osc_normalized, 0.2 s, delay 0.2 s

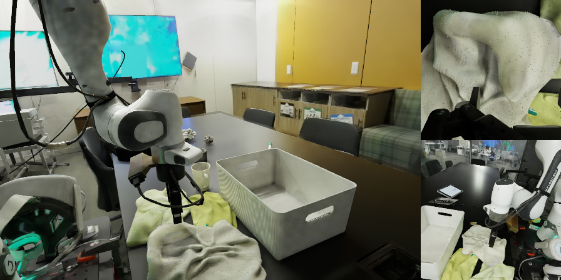R 379 130 125, -1 0 -100, 14 99 0, 88. Camera 271 -438 517, 36 88 -30, 92 -39 -6

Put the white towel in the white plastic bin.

[0.001, -0.001, 0.002, 0.000, 0.000, 0.000, -1.00]
